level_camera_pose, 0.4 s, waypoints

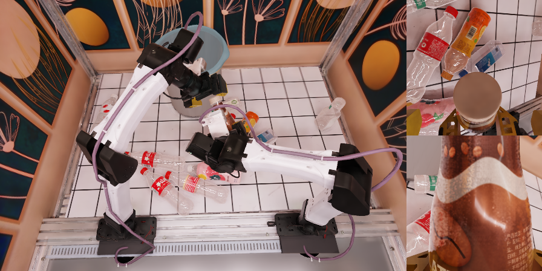R 68 649 385, 18 48 86, 86 -49 9, 55. L 10 562 445, 53 83 18, 84 -54 2, 78. Camera 855, -2 87 49, 100 2 0
R517662346518548586586451509055 L502640361553583518584446502078

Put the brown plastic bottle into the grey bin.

R517662346518548586587451509043 L507645364552585514585448501079
